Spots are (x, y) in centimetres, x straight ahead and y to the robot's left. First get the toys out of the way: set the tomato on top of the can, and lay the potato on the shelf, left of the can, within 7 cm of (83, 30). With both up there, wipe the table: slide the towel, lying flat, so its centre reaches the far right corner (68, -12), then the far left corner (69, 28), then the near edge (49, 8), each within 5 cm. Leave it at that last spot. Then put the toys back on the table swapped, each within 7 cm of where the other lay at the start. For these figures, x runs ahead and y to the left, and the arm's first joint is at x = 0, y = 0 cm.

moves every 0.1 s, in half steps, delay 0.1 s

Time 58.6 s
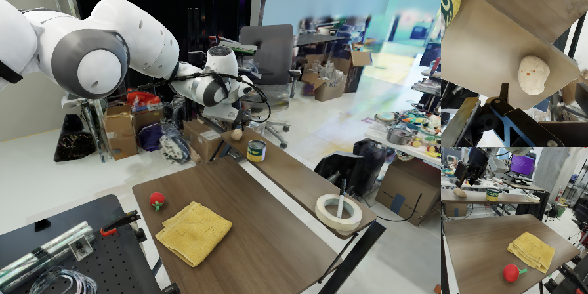C532 R514619474517591539408500539075e436525360

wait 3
R505522508
R512546517
R517560524
R519570532
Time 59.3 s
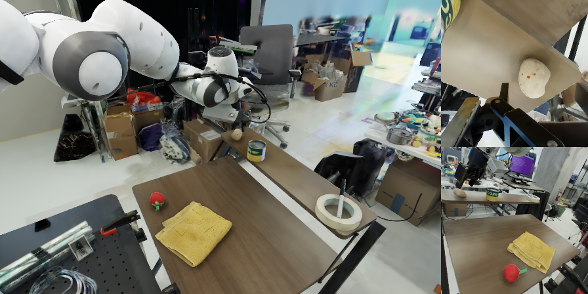C532 R514622475516591537408500539075e436529361

R519564532
R519554530
R518534522
R516518516
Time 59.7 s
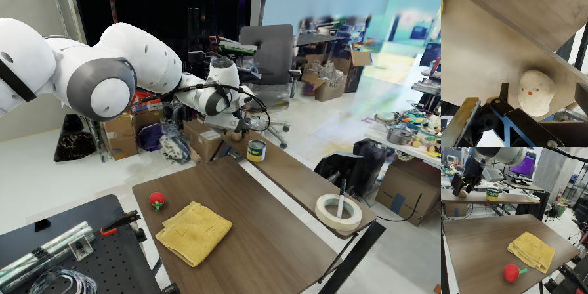C532 R515631478516591537408500539075e436537364

R513508511
R511504507
R510504503502500500460
R508506501500500500460
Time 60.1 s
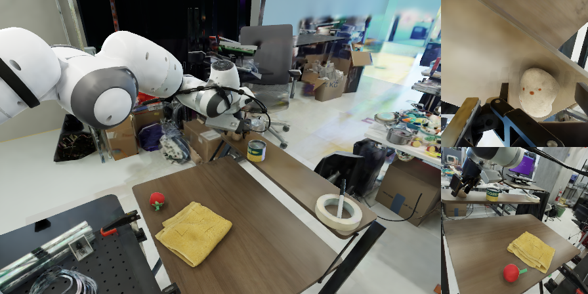C532 R516631479516591538408500539072e436541364

R506508501500500500460
R504506502502500500460
R502504502502500500460
R502500502502500500460
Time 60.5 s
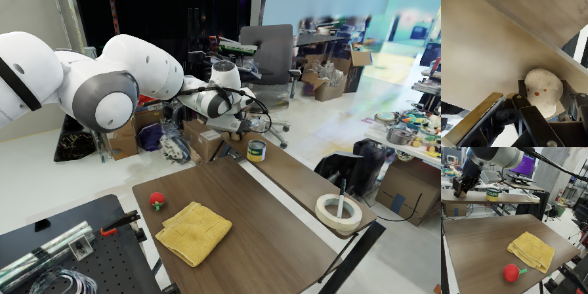C532 R517632479516591538408500539033e436543364

R500498502502500500467
R500498500500500500467
R498500500500500500467
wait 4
R500484498
R502470498
R502440496
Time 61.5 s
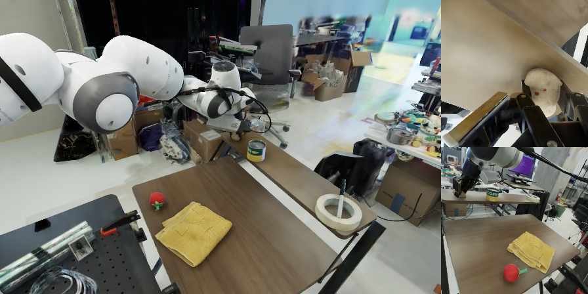C532 R517631480516591538408500539033e436542364

R499412492
R489394457496502502490
R477388418490504505490
R462414369487508509490
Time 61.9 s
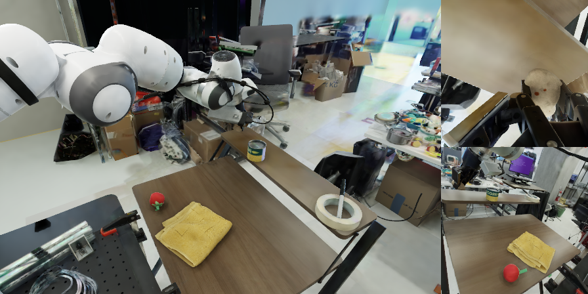C532 R519619480518590540408501540033e436534362

R450438334485510510490
R438470311483512512490
R422506295481512514490
R407538287482514516490
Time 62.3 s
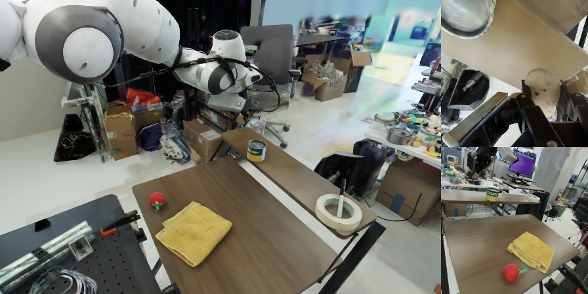C532 R519608462518592535410501543033e435514353

R405548289484514516490
R414540298485516514490
R425524307487516511490
R434516314487516509490
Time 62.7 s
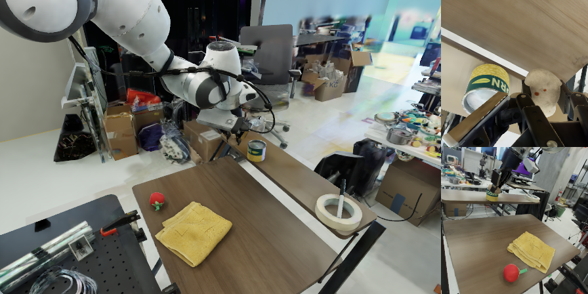C532 R510618436512596526412498548033e433500343

R439516317489516507490
R443520321489516507490
R445524325488516505490
R450528326488516505490
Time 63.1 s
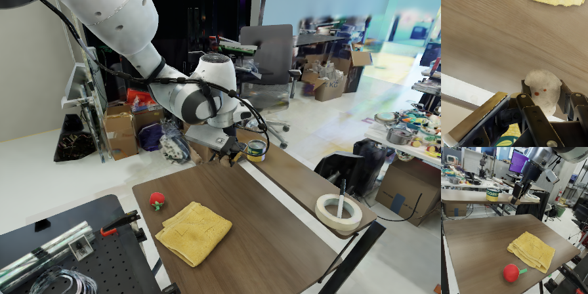C532 R504624412509598518416498553033e430492336

R450530330488516505490
R452534334488514505490
R453536336490514505490
R455538340490514505490
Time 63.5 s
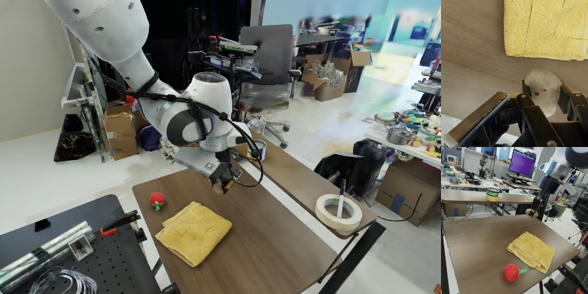C532 R498632389505599511419498559033e429488330

R457540342490514503490
R460542345492514503490
R460546347492514503490
R460552351492512503490
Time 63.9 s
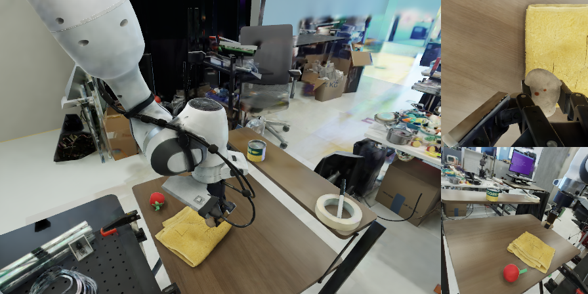C532 R493641367502600505423498563033e430488326

R463558355492512501490
R469564375494510501490
R475568392494508501490
R482564421496504498490
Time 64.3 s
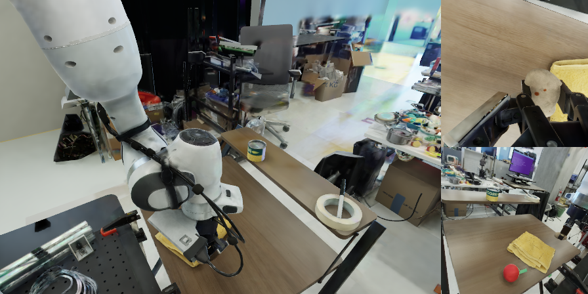C532 R488650347499600501426498567033e434490323

R490558443
R494548464
R498540478500502496490
R503530486
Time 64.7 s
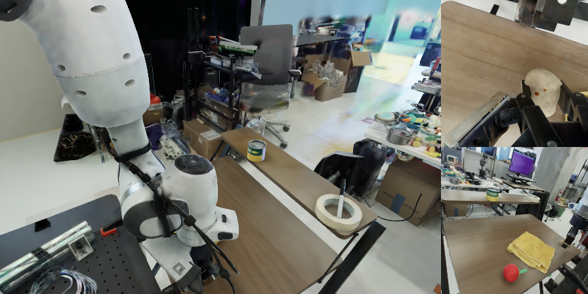C532 R485659341498600500426499568033e439494323

R509522489
R513514489
R513506489
R513502489
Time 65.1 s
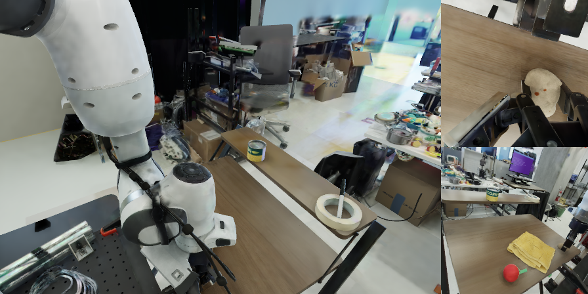C532 R485662341498600500426499568033e441497324

R511500489
R511498489
R511498489
R507498489
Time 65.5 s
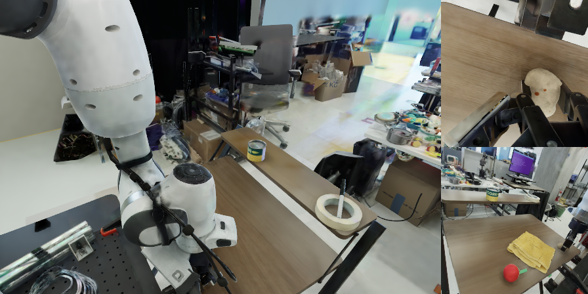C532 R486662341499600500426499568033e441497324

R503500494
hold
hold
hold
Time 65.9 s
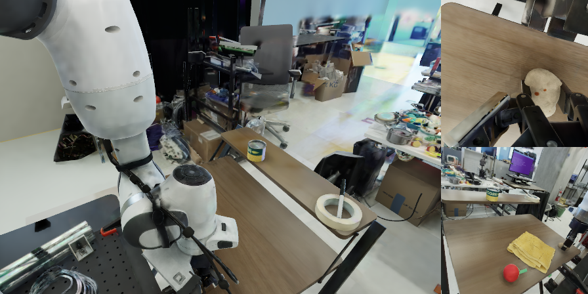C532 R486662340500600500426500568033e442497323

hold
hold
R498498500498502500532
R498498500498502500532
R498498500500502500532
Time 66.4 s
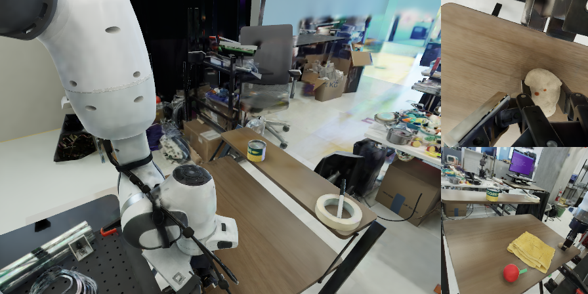C532 R486662340500600500427500568041e442497324

R498498500500500500523
R498498500500500502514
hold
hold
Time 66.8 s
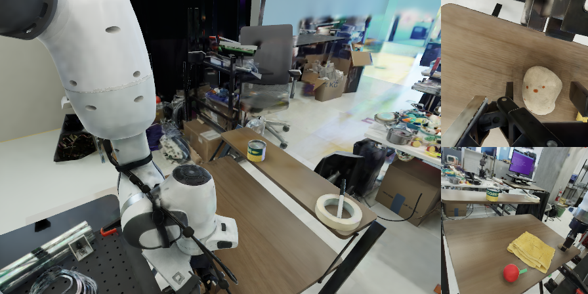C532 R486662340500600500427500568065e441497324

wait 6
R498470500
R498444500
R500404500
R498374498
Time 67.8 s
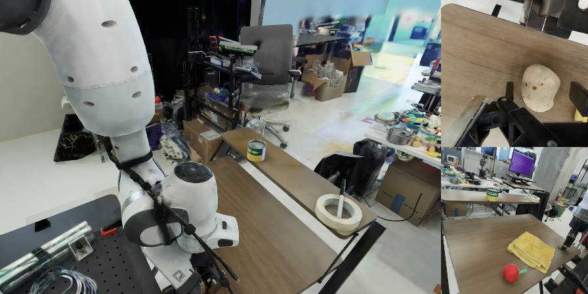C532 R487658340499600500427500569065e438493322

R494360497500500498524
R487356495500500498524
R483378494500500500520
R483402496500500500510
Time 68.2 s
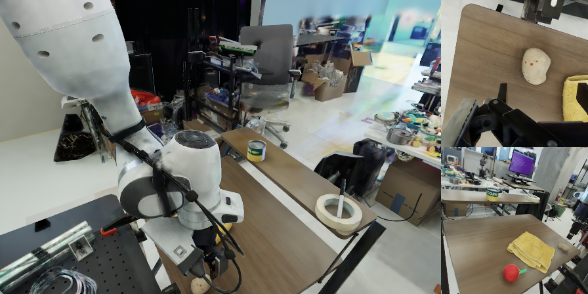C532 R488640341500600499427500569088e427483318

R485438495
R488468497
R488488499
R492496499
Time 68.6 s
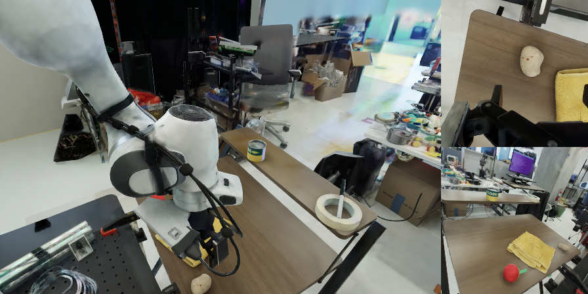C532 R487632340500600499427501569088e420478316

R494498501
R496496502
R498496502
R498494502
R500496502
hold
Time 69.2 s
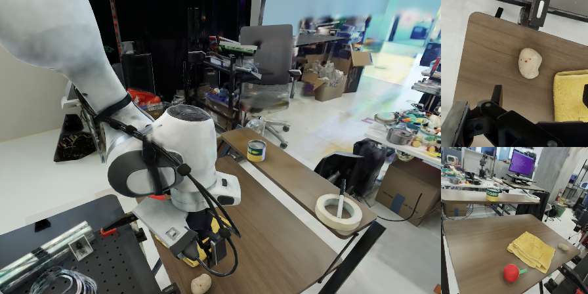C532 R486632340500600499427500568088e419477316

hold
hold
hold
hold
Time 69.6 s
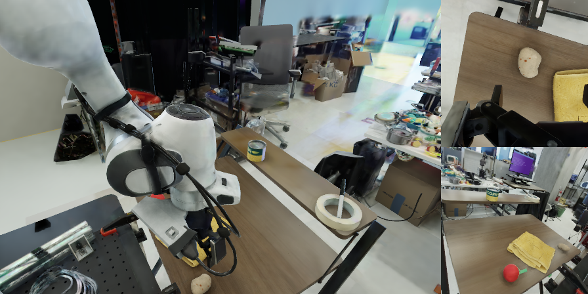C532 R486632340500600499428500569088e419477315

hold
hold
hold
hold
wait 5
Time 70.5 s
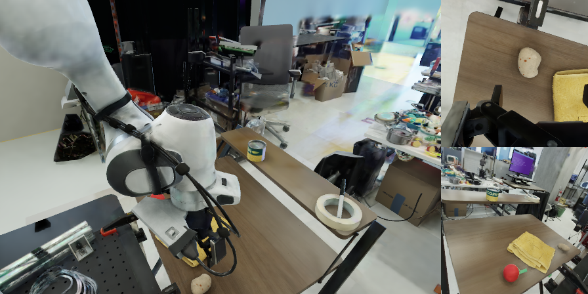C532 R486632340500600499427500569088e419477315

hold
hold
hold
hold
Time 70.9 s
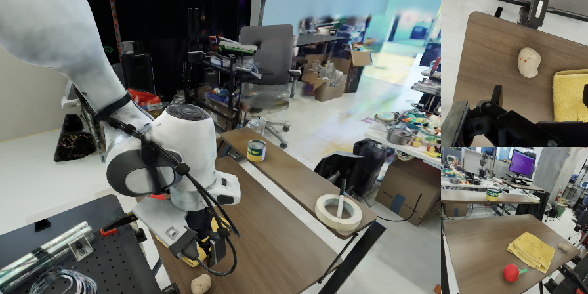C532 R486632340500600499427500569088e419477315

done
